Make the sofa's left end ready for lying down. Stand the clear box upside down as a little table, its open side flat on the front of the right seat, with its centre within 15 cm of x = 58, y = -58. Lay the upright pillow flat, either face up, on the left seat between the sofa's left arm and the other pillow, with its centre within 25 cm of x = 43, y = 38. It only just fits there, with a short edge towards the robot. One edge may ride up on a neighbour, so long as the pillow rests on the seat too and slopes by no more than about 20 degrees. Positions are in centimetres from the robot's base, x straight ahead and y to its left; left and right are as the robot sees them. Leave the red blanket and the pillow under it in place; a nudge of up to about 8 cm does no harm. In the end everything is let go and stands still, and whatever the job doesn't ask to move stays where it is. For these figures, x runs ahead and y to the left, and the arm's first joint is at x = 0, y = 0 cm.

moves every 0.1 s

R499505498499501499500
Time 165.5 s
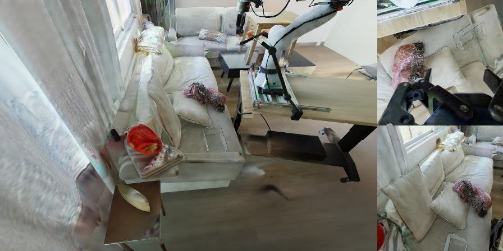C545 R581590541499599485458486410088e702533538

R497511496499502498500
R494524491497506496495
R490535487495509494495
R490531487495508495495
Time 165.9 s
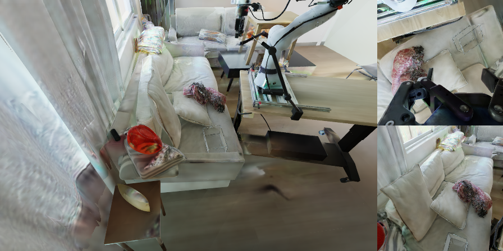C545 R581597540503598483454486412082e700531538

R488535486495509494494
R487536485495510493494
R486541483494512492500
R488533486495510494500
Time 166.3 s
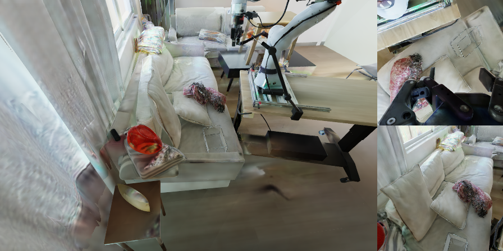C545 R578607536508597477446485417076e693526539

R488535486495510493495
R487536485495511493495
R486541483494512492500
R489533487495509494500
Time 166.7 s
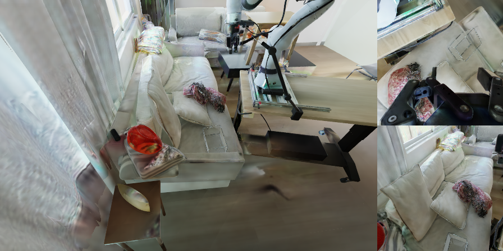C545 R576618532512595471438485423071e684521540

R488535486495510493494
R487537485495511493494
R486542483494512492500
R489534486496509493500
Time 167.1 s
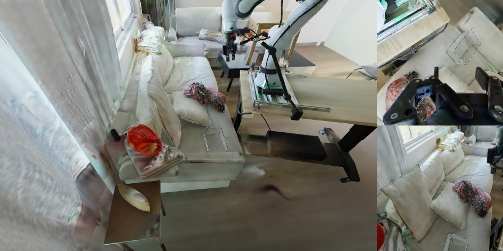C545 R573629529516592465431485430065e673517541

R488536485495509492495
R486537483495510492495
R484541480494512492500
R486533483495510493500
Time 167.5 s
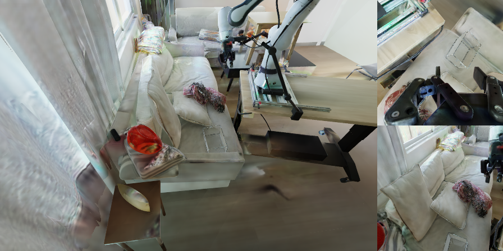C545 R571640525519589459424487437060e660514543

R486535482495510493494
R484536482495510492494
R482540479494511492500
R483533483495508493500
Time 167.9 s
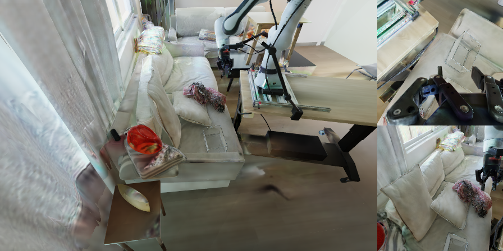C545 R569650521521585452417490445054e646514545

R482536482495508493494
R481538482495509493494
R480543480494510492500
R483536483495508494500
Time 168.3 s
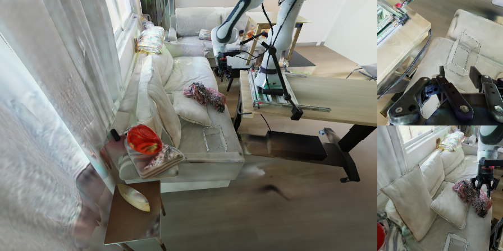C545 R566659518522582447412494453048e632515547

R483538483494508494495
R482540482494508494495
R480544481493509493500
R483536484495507495500
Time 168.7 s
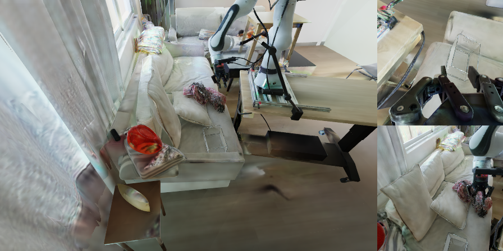C545 R564671513524576440408498461043e615521549

R482539484495508494494
R481541483494509494494
R480544481494510493500
R483537485495508495500
